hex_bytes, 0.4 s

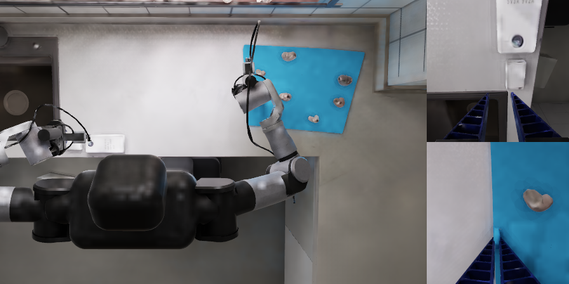R 154 1399 102, -2 98 21, 100 0 7, 9. L -527 1331 -77, 0 100 0, 1 0 -100, 36. Camera 1417, 2 100 -7, 100 -2 0

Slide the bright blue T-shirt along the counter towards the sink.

8865568237F57FC7E6FFF800800800800800800A77
